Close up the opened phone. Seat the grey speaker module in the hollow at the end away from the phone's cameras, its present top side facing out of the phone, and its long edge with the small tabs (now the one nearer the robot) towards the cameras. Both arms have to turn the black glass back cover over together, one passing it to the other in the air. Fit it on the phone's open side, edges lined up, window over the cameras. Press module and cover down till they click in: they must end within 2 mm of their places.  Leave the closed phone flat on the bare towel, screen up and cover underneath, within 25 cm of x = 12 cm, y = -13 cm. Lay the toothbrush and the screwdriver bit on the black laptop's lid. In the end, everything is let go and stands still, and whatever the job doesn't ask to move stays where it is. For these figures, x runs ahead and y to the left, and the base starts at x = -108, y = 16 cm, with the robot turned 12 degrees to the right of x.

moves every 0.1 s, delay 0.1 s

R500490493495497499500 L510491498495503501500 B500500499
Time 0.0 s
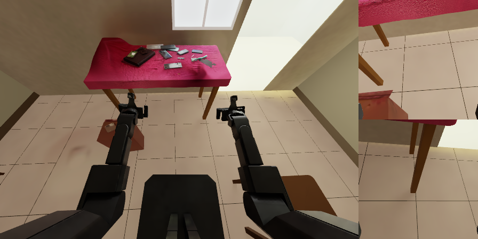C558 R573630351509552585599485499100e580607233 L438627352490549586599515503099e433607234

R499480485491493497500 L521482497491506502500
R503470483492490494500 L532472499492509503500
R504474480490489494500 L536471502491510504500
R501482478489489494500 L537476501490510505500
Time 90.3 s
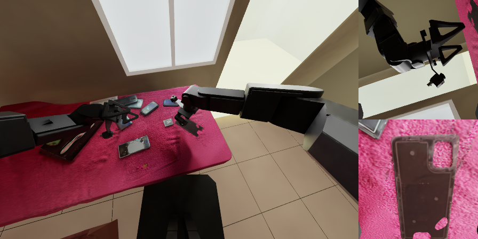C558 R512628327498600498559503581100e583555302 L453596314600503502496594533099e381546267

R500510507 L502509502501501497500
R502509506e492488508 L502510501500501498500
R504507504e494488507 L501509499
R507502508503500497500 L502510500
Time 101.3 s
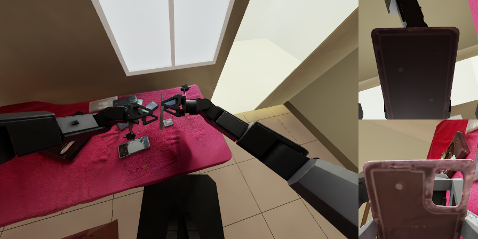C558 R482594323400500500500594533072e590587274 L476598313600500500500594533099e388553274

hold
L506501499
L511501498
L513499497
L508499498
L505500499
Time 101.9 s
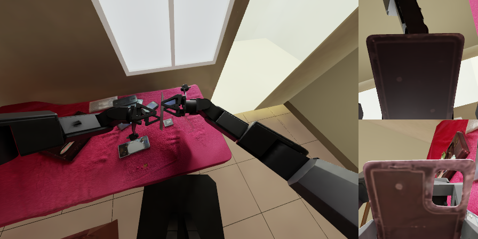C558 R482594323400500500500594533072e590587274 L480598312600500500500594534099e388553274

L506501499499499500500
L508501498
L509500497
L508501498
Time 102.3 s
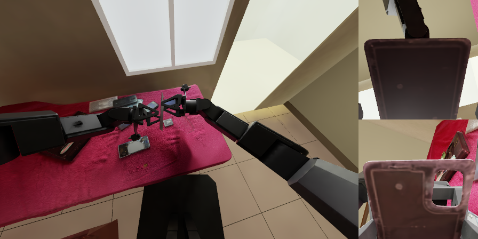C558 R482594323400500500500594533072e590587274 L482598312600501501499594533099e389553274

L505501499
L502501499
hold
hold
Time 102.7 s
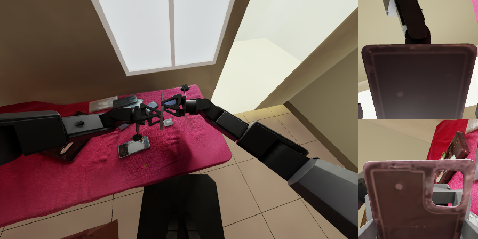C558 R482594323400500500500594533072e590587274 L483598312600500501500594533099e389554275

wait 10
L500502500499500500465
L500502500499500500465
L500501500500500500479
L500501500500500500492
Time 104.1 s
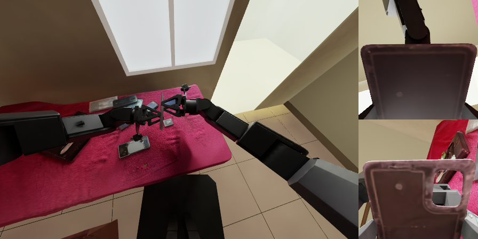C558 R482594323400500500500594533072e590587274 L483598312600500501499595533072e389554275

L500501500500500500492
L500501500500500500492
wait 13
R500502500500500500529
R500502500500500500529
R500501500500500500520
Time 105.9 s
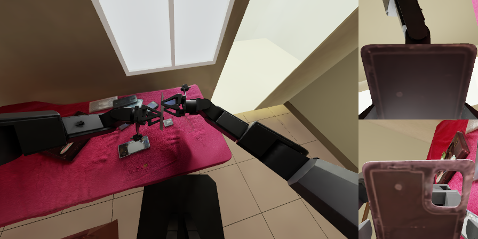C558 R482594323400500500500594533097e590587274 L483598312600500501500595533072e389554275

hold
hold
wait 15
R513501500 L490504499495495502490
R527502500 L481506497489490504490
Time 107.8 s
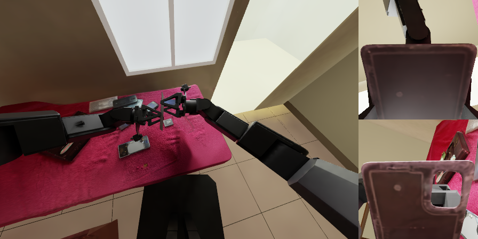C558 R483594322400500499500594533099e593587274 L483599313600502504497595530072e388552273

R539503503 L477506491487488505490
R539503500 L480507488486488506490
R534501497e520502481 L488505487486489505490
R533501496e517504480 L490505486487489504490
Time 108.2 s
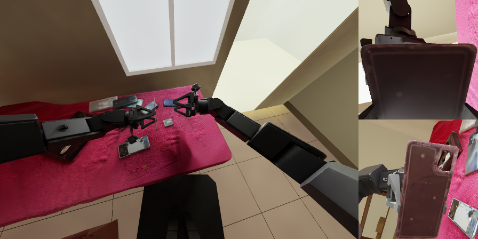C558 R498595324400501500501594533099e600585270 L475602313597514522484598510072e382547268

R534501498 L490505487486488504490
R535501499 L490506487486488505490
R522500500 L491505486486489504490
R508502499e501507491 L492504487486489504490
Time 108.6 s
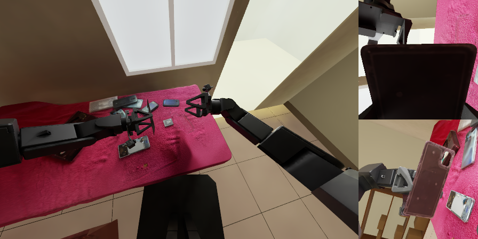C558 R510595324400501501501594534099e606584265 L470605310589527536477596486072e377543263

R499502496e495511492 L492504489487488505490
R496500496 L492502490488488504490
R496499496 L493502489488489504490
R498499497 L492504489487489505490
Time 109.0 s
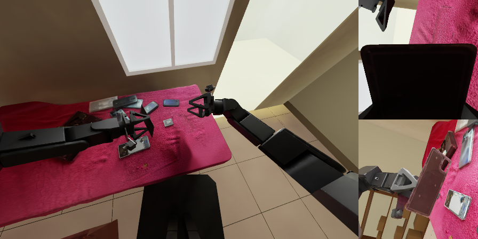C558 R511595324400501501501594533099e606585263 L466608308578542546474589463072e375539259

R498500498 L493503490487488505490
R499501499e495509494 L493503491488488505490
R499501499e494510494 L494504490488489504490
R498501499 L493505491487489504490
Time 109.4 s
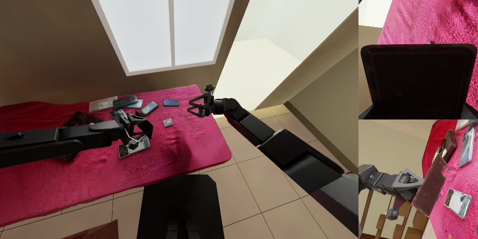C558 R510595323400500501500594533099e606586262 L462611306564558550476577441072e374537258

L492505492487488505490
L492503494488488505490e498501495
L493503493488489505490e499503496
L494504494489487505490
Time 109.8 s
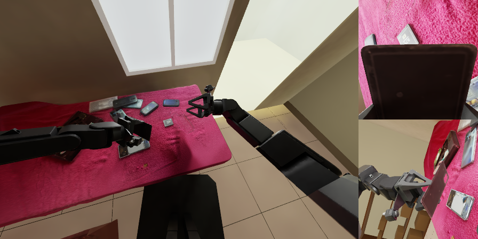C558 R510595323400500501500594533099e605587261 L458613305548573549483563424072e374536258

Re495508495 L495509489487488505490
Re495508494 L497508490487489504490
L499507493488489504490
L499507494488489504490
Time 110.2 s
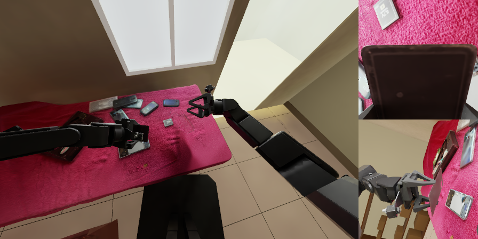C558 R510595323400500501500594533099e604589260 L453618300531586540496543410072e374537259

L498507496489489504490
L496508498489489505490
L495509498488488505490
L494510501489487505490
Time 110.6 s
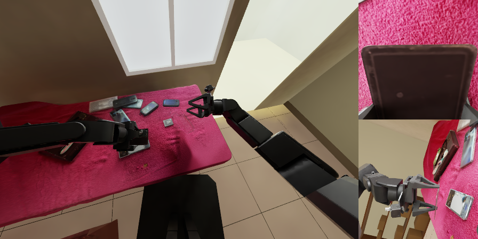C558 R510595323400500501500594533099e604589260 L451621296519595526509525404072e376539262

Re495507496 L492511501489487506490
Re495507495 L492513500488487506490
L492514501489487506490
L492515502489487506490
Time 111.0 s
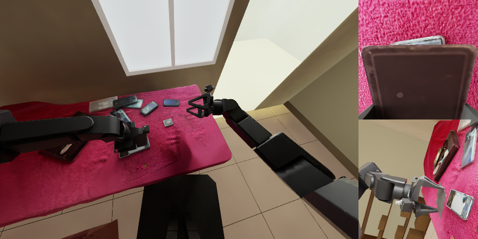C558 R510595323400500501500594533099e603590259 L448625294507599511526509404072e379541266

L495511502493492503490
L497511503498496502490
L497512501498496502490
L499513499497497501490
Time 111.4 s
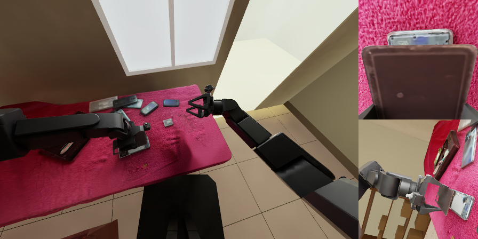C558 R510595323400500501500594533099e603590259 L447628296503600505534504406072e381543268

L499514497496498501490
L497514495496497502490
Re496506497 L498514496497497502490e502512498
Re496506496 L499514494497498501490e502512498
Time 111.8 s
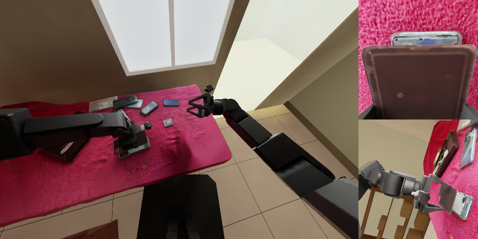C558 R511595323400501500501594533099e602590259 L446631296501600502537502407072e382545269

L499511496498498500490
L498507499
L499506498
L499505498
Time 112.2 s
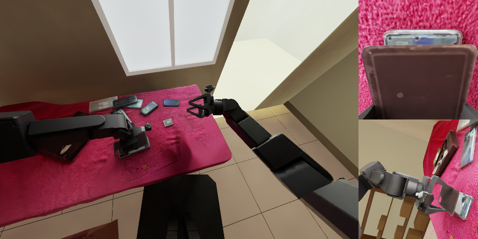C558 R510595323400500501500594533099e602591258 L446633295500600501538501407072e382547268

L500505498
L499505498
L500504498
L500503499
L501502500
hold
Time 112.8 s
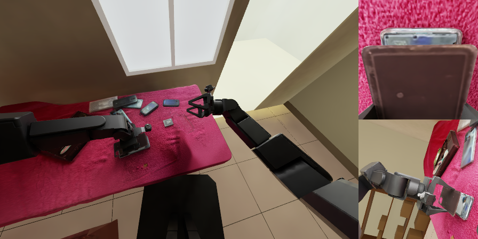C558 R510595323400500501500594533099e602591258 L446633295500600500538500408072e382547268

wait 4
L501504500
L502507500
L503508500
L502508500499501500490
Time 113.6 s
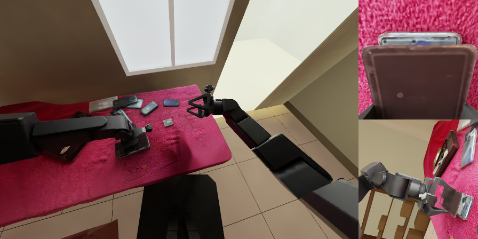C558 R510595323400500501500594533099e602591258 L447635295501600500538500408072e383548269

L501509500
L500509501
L500507499
L499504498
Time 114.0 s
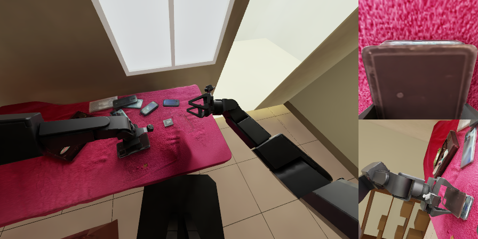C558 R510595323400500501500594533099e602591258 L448637296501600500538499408072e384549270

L499503498
L499503498
L499503498
L499503498
L499502498
L499502499
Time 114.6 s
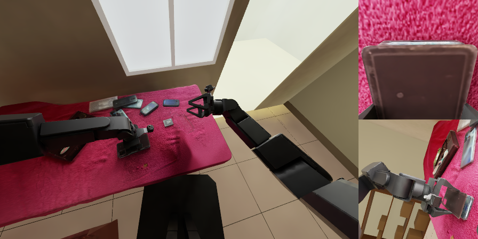C558 R510595323400500501500594533099e602591258 L447637295501600500538499407072e384550270

hold
L500504499
L500507499
L500508499
L500505499
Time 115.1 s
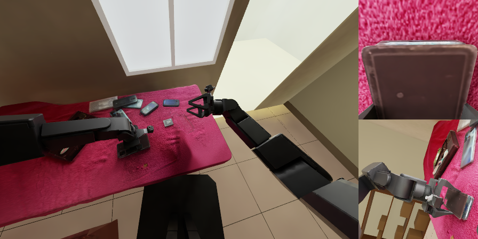C558 R510595323400500501500594533099e602591258 L447639295501600500538499407072e384550270

L500502500
hold
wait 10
L501501500500500500521
L501501500500500500521
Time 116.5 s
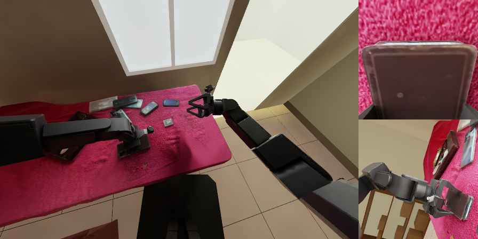C558 R510595323400500501500594533099e602591258 L447639295501600500538499407077e384550270

L501501500500500500514
hold
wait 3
L500492500
L500482500
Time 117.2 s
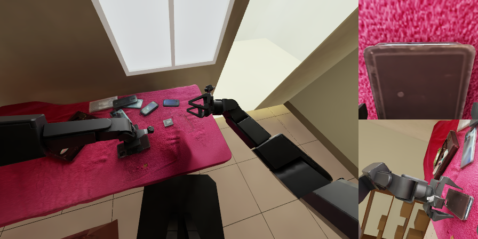C558 R510595323400500501500594533099e602591258 L447639295500600499538499407091e384550270

L501484501
L499489505
L496494506
L496495505
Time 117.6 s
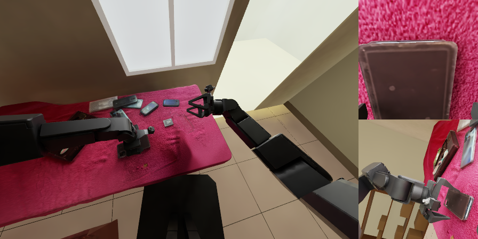C558 R510595323400500501500594533099e602591258 L449637293500600498537498407091e384550270

L496495505
L497497504
L499499502
hold
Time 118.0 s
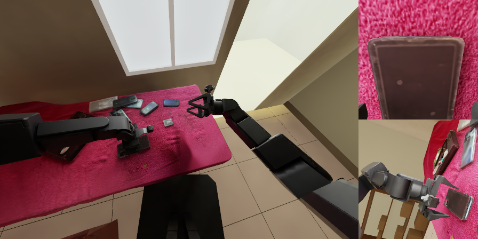C558 R510595323400500501500594533099e602591258 L447635294500600499538499407091e383549269

hold
L500500501500500500460
L500501501500500500460
L500501500500500500469
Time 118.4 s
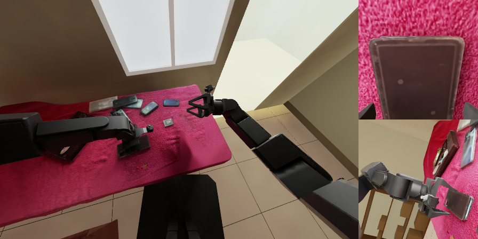C558 R510595323400500501500594533099e602591258 L447635295500600499538499407056e383549269

L500501500500500500489
hold
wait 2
L498506500
L496510500
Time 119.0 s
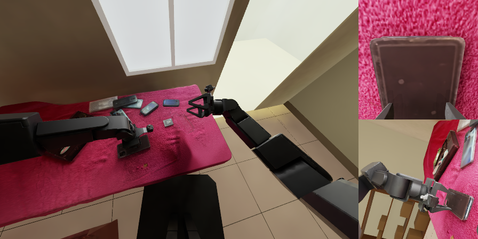C558 R510595323400500501500594533099e602591258 L448635295501600499538499407045e383549269

L494512499
L493513499
L493514500
L495515497
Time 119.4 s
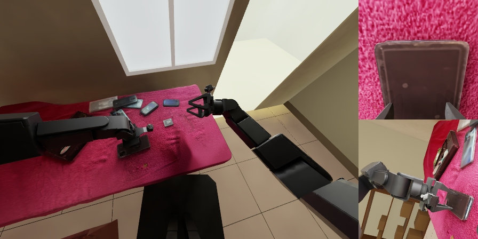C558 R510595323400500501500594533099e602591258 L447636296502600501537500407045e383549269

L496516495
L497517495
L498515496
L500512496
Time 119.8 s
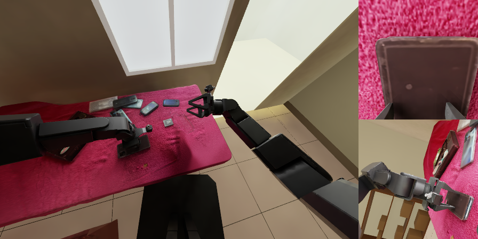C558 R510595323400500501500594533099e602591258 L446638296501600501538500408045e383549269

L501510495
L501510495
L501510495
L501509495
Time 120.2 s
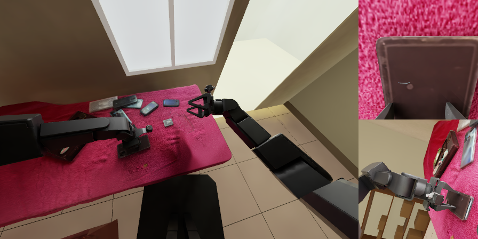C558 R510595323400500501500594533099e602591258 L446639296501600501538500408045e384550269

L501508495
L500506496
L500504497
L500504497
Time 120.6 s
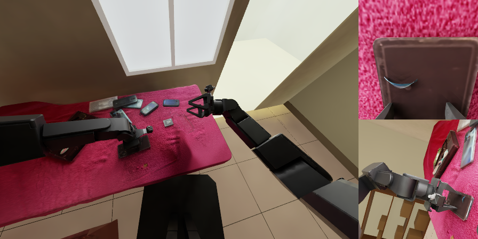C558 R510595323400500501500594533099e602591258 L446640296501600500538500408045e384550270

L500504497
L500504497
L500504497
L500504497
L500504497
L500504497
L500504497
L500504497
L500495497
L500486497
L501483498500500500540
L502481502502500499540
L499485504502500499540
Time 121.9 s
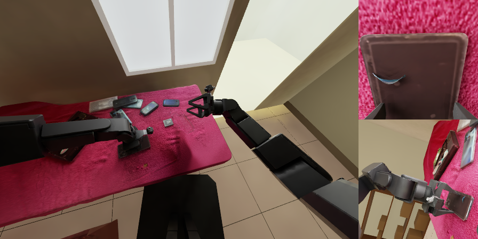C558 R510595323400500501500594533099e602591258 L447638293499600497537498407078e384550269

L498488507502500499522
L499490508502499499510
L499491507
L499491507
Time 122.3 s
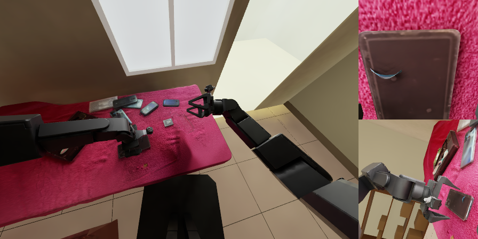C558 R510595323400500501500594533099e602591258 L446637293500600497537498407099e383549269

L499491507
L499493506
L500497503
hold
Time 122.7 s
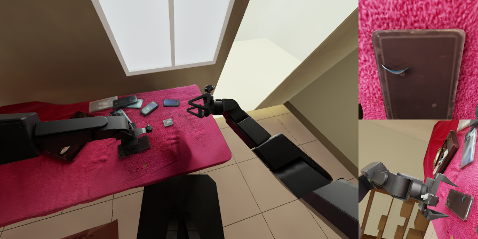C558 R510595323400500501500594533099e602591258 L446635294500600499537499407099e383548269

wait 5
L499507500
L499512500
L498516499
L497516499
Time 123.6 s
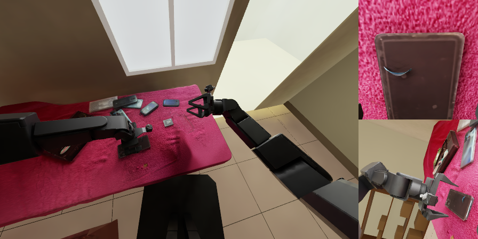C558 R510595323400500501500594533099e602591258 L446635296502600501538500407099e383548269

L498517497
L500517495
L501517495
L500518495
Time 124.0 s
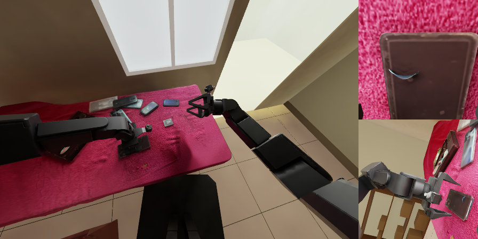C558 R510595323400500501500594533099e602591258 L446638296501600501539501408099e383549269

L500516495
L501513495
L501511496
L501510496
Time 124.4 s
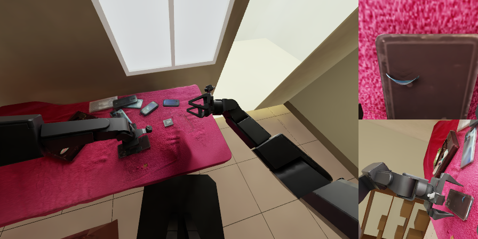C558 R510595323400500501500594533099e602591258 L445640296501600501539500408099e384550269

L501510496
L501510496
L501508496
L500504498
L500502499
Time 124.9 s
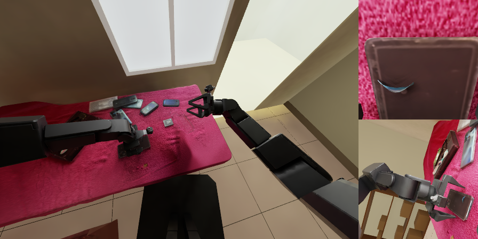C558 R510595323400500501500594533099e602591258 L446641295500600500538500408099e384551270

L500502499
L500502499
L500502500
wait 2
L500501500501500500460
L500501500501500500460
L501501498500500500474
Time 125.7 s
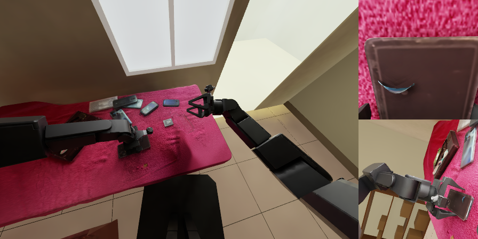C558 R510595323400500501500594533099e602591258 L446642295500600500538500407073e384551270

L501500499500500500485
L501500499500500500485
L501501500500500500485
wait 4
L501491501502501499490
L502481502503503498490
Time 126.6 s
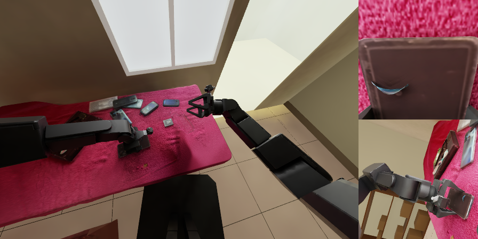C558 R510595323400500501500594533099e602591258 L446642295500600500538500407073e384551269

L506474504508508496490
L505471510513512495490
L507472510514513493490
L508476510514512493490
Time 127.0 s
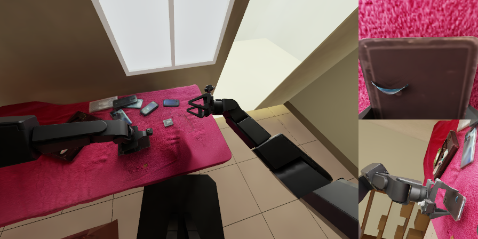C558 R510595323400500501500594533099e602591258 L449634296508599513523511403073e381548267

L507479508514512494490
L507479509514512494490
L507480507513512494490
L507481508514513495490
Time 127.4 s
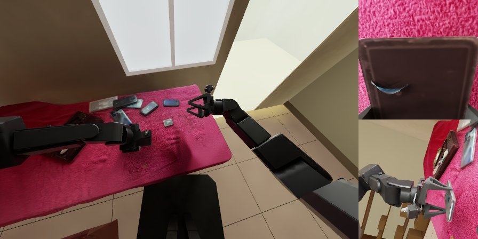C558 R510595323400500501500594533099e602591258 L453628299520593529507529404073e379544264

L507482507513512495490
L507483507513512494490
L505484507513512495490
Re496505497 L504485506513512495490
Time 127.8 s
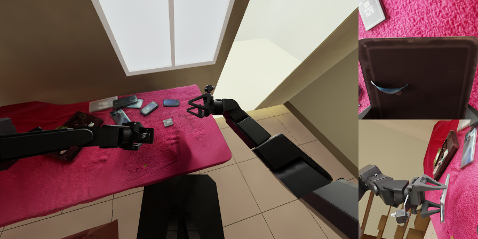C558 R510595323400500501500594533099e601592258 L457623302535584541493546412073e377542262

Re496505497 L506486505513512495490
L505487504512511495490
L506487504512512494490
L505488504512511495490e495501489
